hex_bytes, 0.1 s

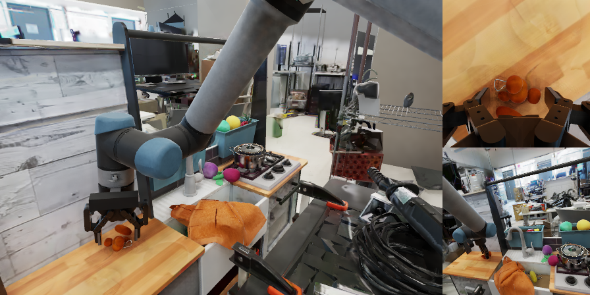R -250 410 495, -11 99 -1, -94 -11 -32, 72. Camera 550, 0 34 94, 100 0 0

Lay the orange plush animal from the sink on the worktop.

8008037B88027F97FF235
